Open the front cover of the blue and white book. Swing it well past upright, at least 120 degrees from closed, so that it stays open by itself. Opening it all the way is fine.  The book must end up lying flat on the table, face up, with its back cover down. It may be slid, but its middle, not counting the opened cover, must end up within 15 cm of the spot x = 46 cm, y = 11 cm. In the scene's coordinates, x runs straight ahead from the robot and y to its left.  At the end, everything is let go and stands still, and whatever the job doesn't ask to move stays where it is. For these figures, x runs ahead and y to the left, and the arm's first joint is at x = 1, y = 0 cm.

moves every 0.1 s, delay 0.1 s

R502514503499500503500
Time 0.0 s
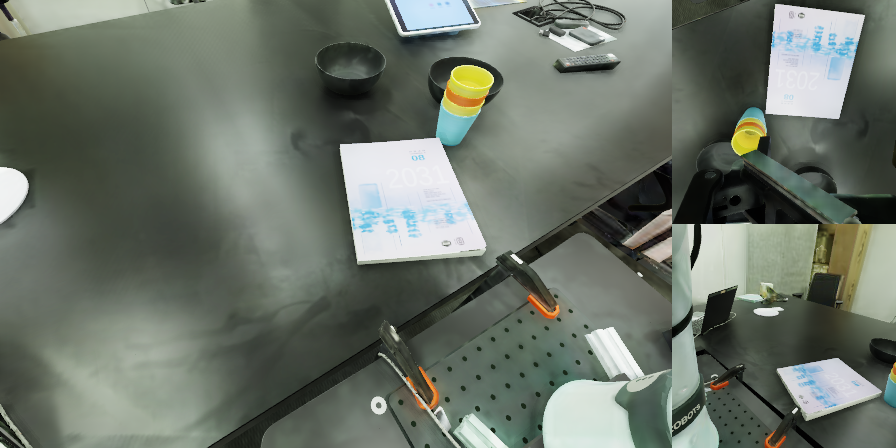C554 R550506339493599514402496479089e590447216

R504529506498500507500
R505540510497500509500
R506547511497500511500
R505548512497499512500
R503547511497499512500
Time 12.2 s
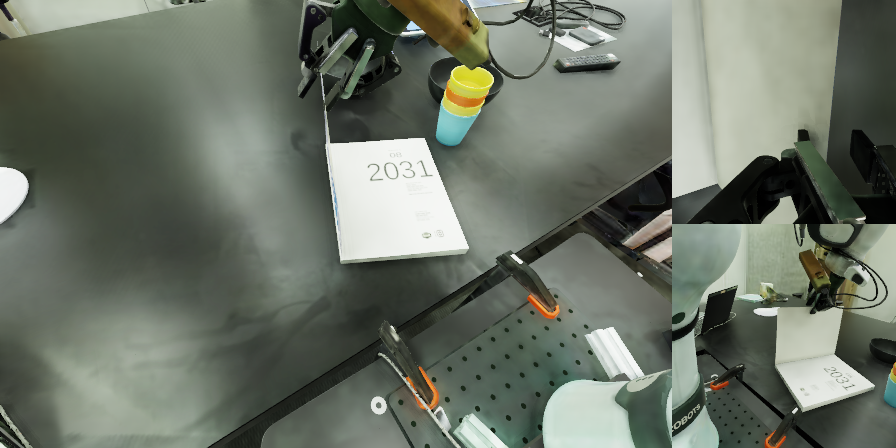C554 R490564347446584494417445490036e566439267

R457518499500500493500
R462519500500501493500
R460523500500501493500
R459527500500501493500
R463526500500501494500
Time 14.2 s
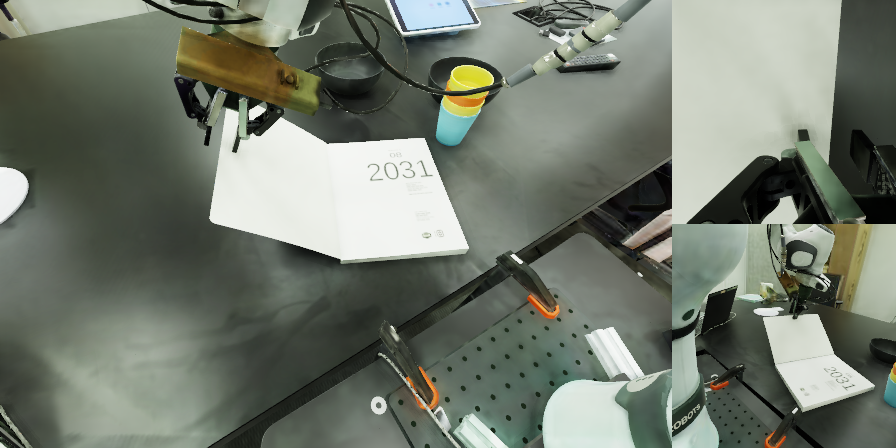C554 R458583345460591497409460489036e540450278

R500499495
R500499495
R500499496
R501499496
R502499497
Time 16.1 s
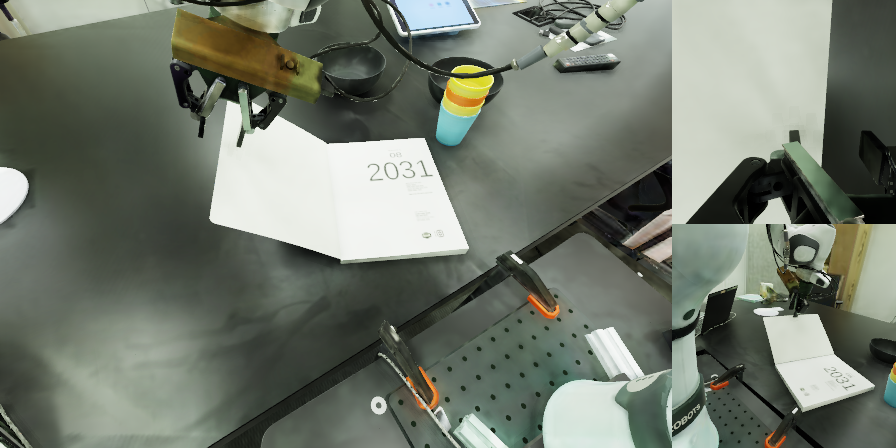C554 R460575345461592496409461489059e546447275

R519422497499501501531
R518423496499501501521
R513447496499501501512
R508471496
R504493498
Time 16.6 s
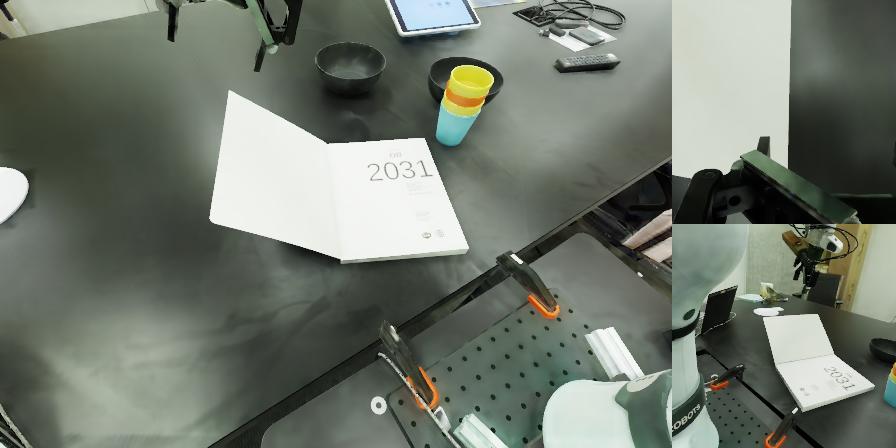C554 R465549345459591496410458490089e560440267

R502504500
R500506502
R499504504
R498502504
R497502505
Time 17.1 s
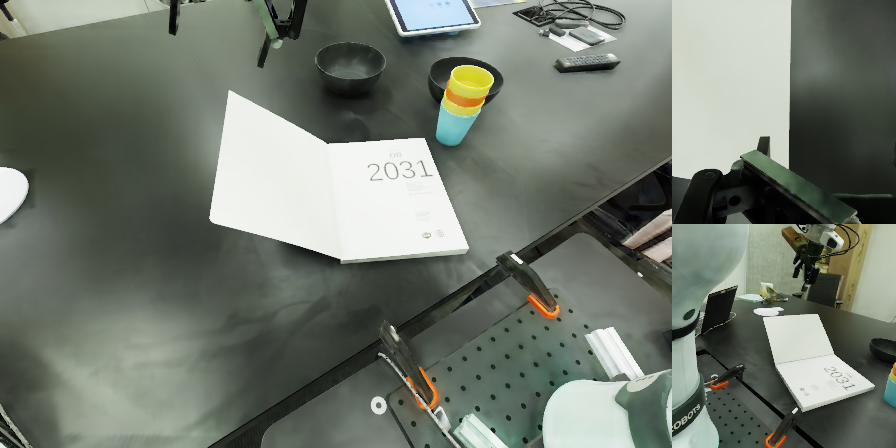C554 R466549344459591495409459490089e562439266

R497502505
R497501505
R497500504
R498499504
R499499502
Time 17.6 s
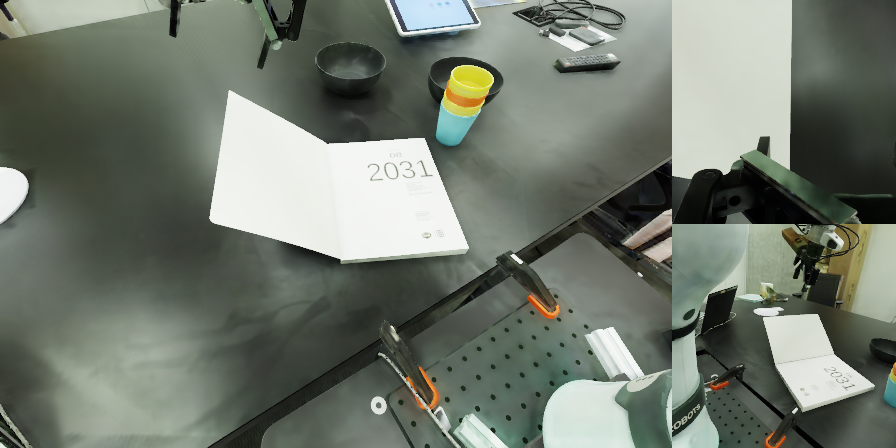C554 R466550345460591495409459490089e561440267

hold
hold
hold
hold
hold
hold
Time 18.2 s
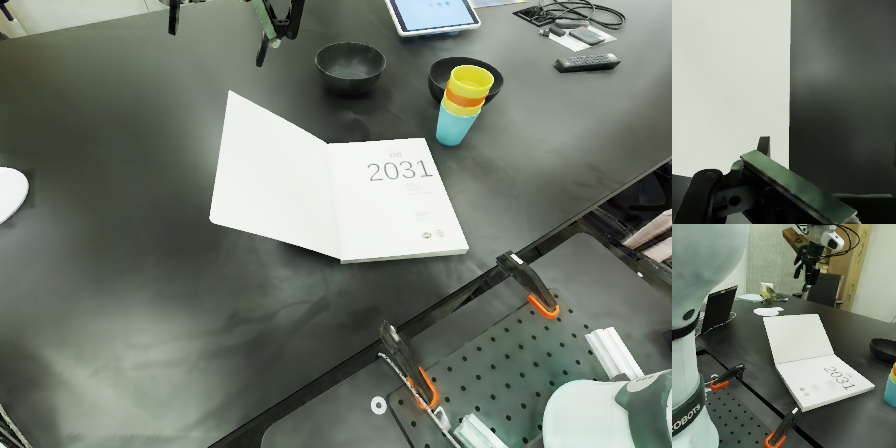C554 R465550345460591496409459490089e561440267

hold
hold
hold
hold
hold
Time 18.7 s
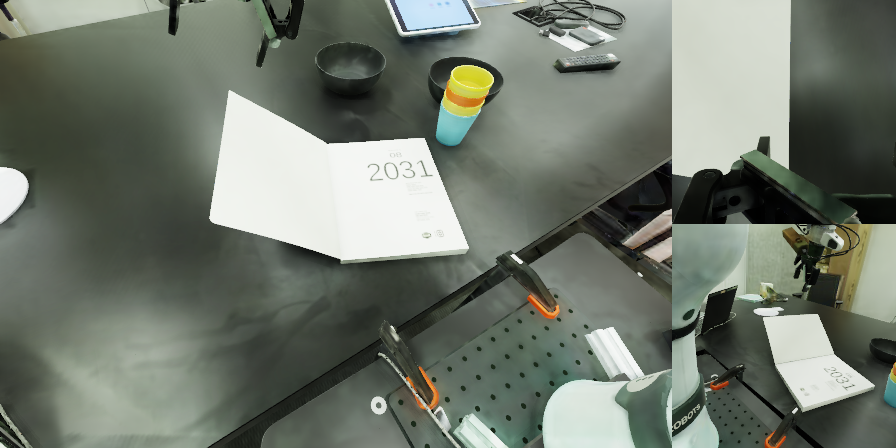C554 R465550345460591496409459490089e561440267

hold
hold
hold
hold
hold
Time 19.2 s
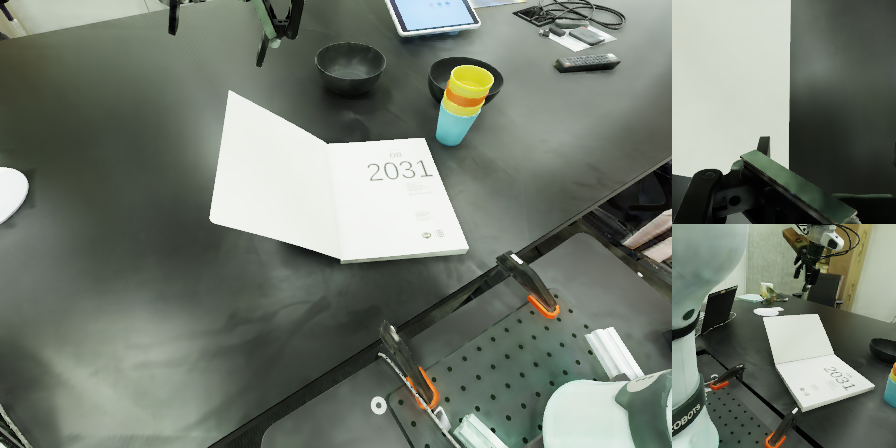C554 R465550345460591496409459490089e561440267

done
